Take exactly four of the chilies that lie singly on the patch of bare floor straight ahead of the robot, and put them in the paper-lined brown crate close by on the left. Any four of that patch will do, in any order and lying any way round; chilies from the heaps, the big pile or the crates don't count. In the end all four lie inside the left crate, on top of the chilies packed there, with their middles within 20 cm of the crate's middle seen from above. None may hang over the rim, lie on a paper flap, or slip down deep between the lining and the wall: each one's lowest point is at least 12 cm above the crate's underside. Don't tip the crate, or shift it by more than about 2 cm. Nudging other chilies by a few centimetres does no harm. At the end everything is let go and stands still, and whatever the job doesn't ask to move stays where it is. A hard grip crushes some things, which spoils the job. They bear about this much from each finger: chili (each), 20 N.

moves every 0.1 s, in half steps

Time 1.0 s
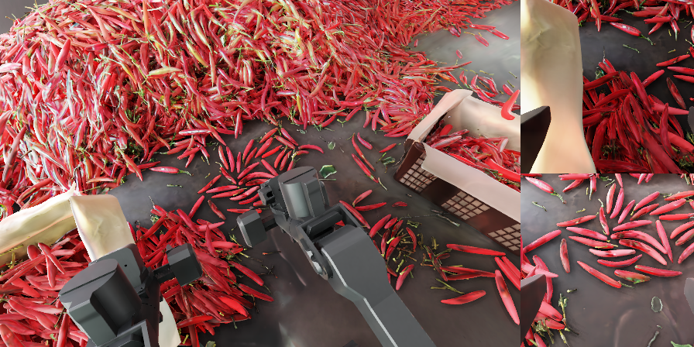C555 R505617316463571560585499553087 L446617281461562569588502548087

R518488499497502499500
R536474497497504499500
R561458496496508500500
R574452495496510500500
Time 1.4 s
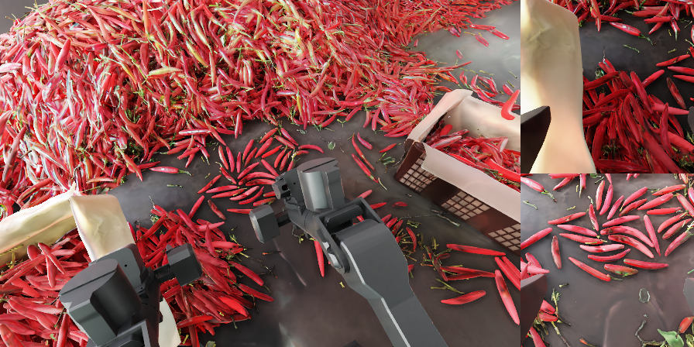C555 R514612316466573560587501549086 L446617281461562569588502548087

R586444495494512501500
R587440494493510500500
R586442495493510500500
R586444495495510499500
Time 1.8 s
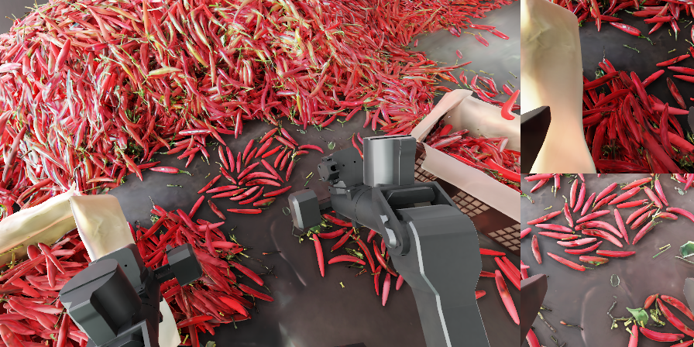C555 R532601315471576558591503541086 L446617281461562569588502548087

R571452495495510499500
R560460495495508499500
R531478498
R509492499
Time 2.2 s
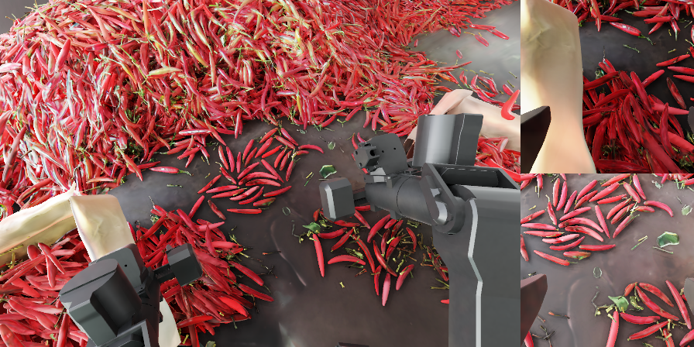C555 R542594315474578557593504537086 L446617281461562569588502548087

hold
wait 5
L500500504
L499504514497498495500
L498510532494498490500
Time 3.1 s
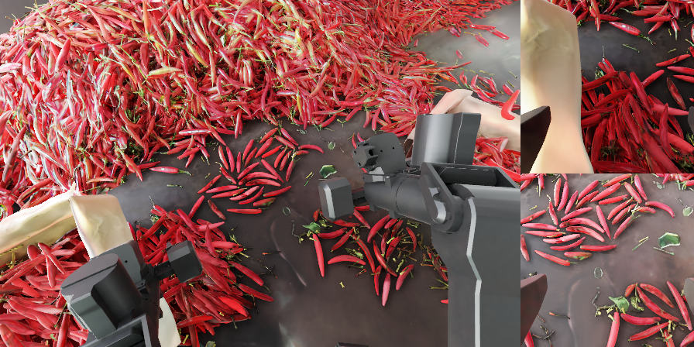C555 R542594315473578557593504537086 L446618283462563568588501548087

L499518549492496486500
L499528566490494483500
L501536576487492482500
L505548586483492480500
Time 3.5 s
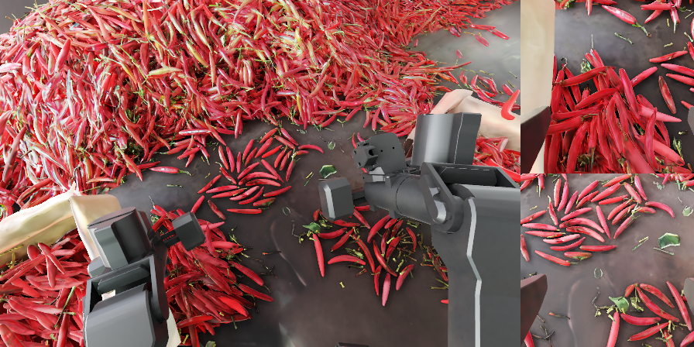C555 R542594315473577557593504537086 L447624297467573561585495552087

L511560593482492481500
L517572595482490481500
L524584595480488482500
L531594591478488483500
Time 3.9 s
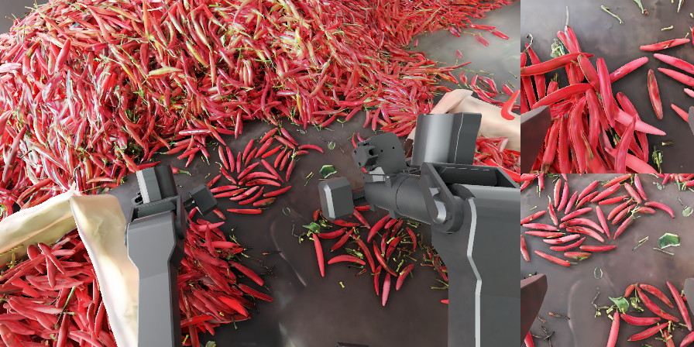C555 R542594315473577557593504537086 L451640315474584547581492558087

L536600583477488486500
L540606574479488489500
L542604563480488491500
L540600551483490494500
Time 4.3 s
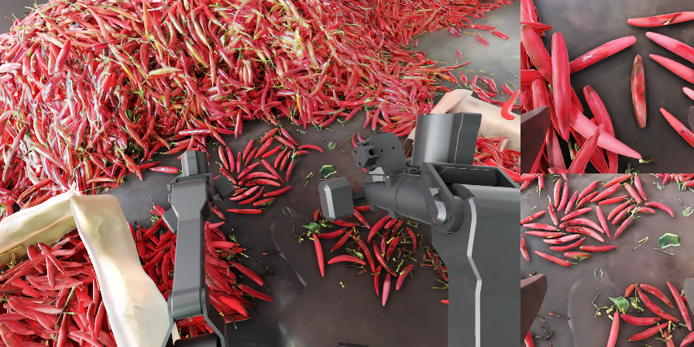C555 R542594315473577557593504537086 L460661329477592533576496565087

L538588540485492495500
L532576530486492497500
L525558518489494497500
L515534510495496499500
